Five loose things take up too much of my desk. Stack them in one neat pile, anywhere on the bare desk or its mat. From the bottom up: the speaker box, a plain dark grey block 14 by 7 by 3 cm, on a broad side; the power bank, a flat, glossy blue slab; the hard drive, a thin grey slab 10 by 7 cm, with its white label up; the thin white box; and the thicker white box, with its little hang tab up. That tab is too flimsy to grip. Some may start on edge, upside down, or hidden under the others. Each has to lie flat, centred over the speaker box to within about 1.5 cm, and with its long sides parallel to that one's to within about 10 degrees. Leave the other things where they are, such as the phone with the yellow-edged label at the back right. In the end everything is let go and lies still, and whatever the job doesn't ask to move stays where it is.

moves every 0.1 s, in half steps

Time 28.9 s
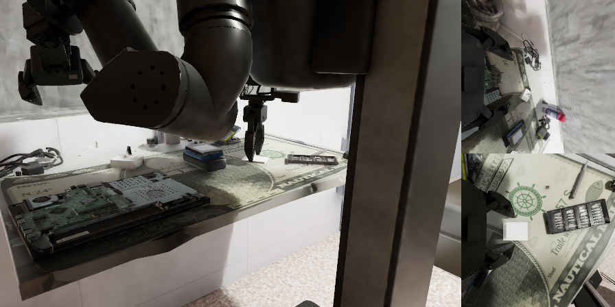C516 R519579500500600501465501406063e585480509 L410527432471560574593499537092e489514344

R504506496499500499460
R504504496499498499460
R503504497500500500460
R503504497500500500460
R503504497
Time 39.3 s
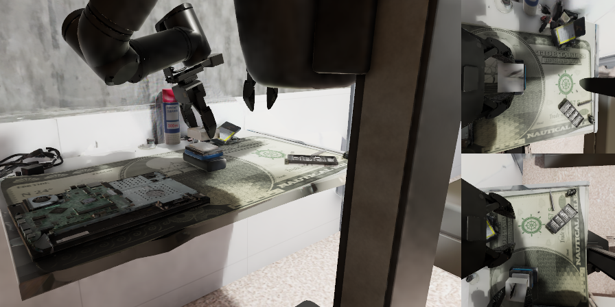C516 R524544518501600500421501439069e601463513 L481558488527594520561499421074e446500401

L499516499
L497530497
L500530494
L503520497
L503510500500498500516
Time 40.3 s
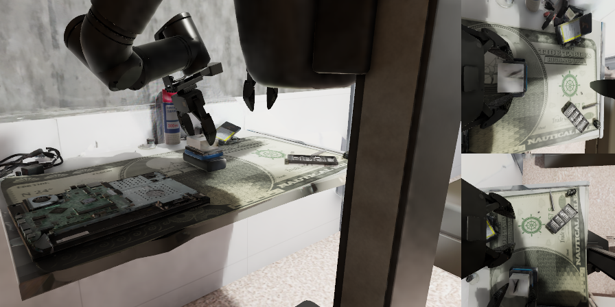C516 R524544518501600500421501439069e601463513 L480564488526594521562500422090e448502399

L504498501
L504498501
hold
hold
L500464500
L500430500
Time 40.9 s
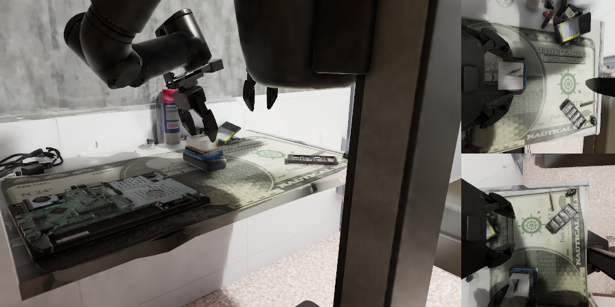C516 R524544518501600500421501439069e601463513 L482559487528594519562498422090e446500400

L483396500504506504500
L470384493502512507500
L425418474500532517500
L390458455500550523500
L370486438496554524500
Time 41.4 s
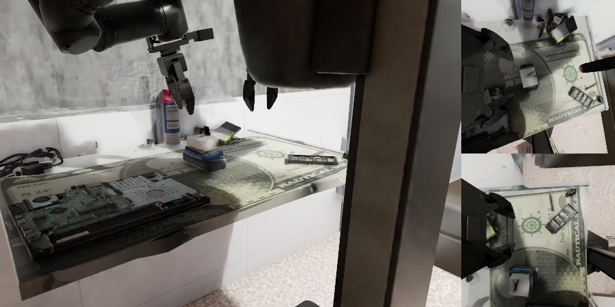C516 R524544518501600500421501439069e601463513 L470541482523596513541503409090e432486398

L372486440495554526500
L388488449496544521500e448434441
L405492458496534518500e463442452
L443496478497518511500
L480500492
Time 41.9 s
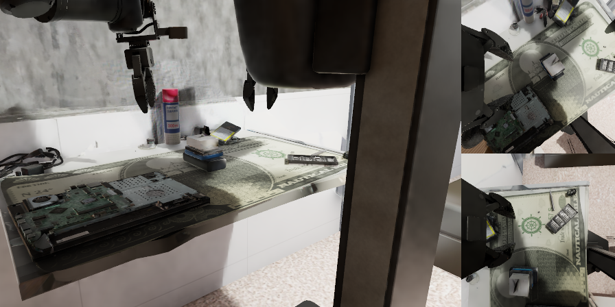C516 R524544518501600500421501439069e601463513 L446538471510599504505503400090e421473385

hold
hold
hold
hold
hold
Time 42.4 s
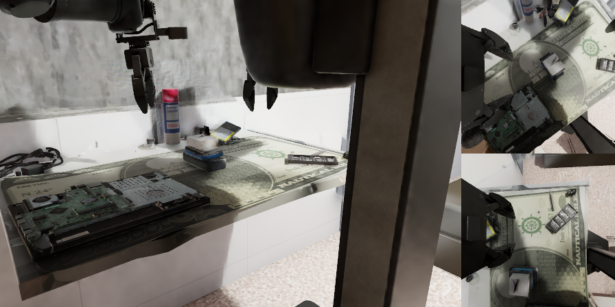C516 R524544518501600500421501439069e601463513 L446538471510599503505503400090e421473385

hold
hold
hold
hold
hold
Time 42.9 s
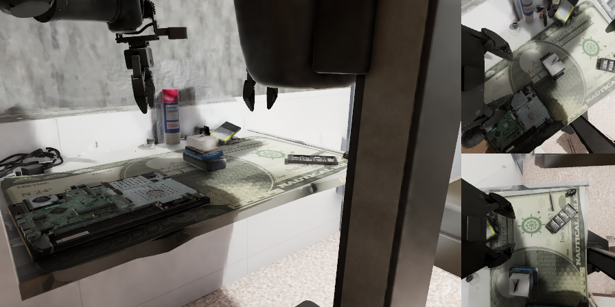C516 R524544518501600500421501439069e601463513 L446538470510599503505503400090e421473385

hold
hold
hold
hold
hold
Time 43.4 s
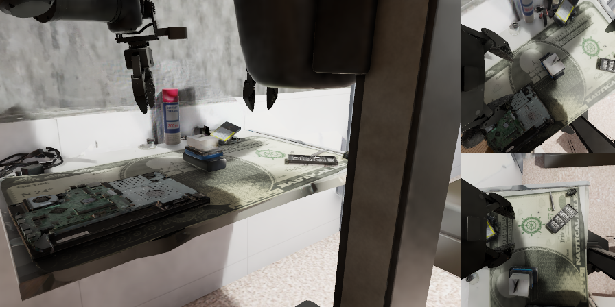C516 R524544518501600500421501439069e601463513 L446538470510599503505503400090e421473385

done
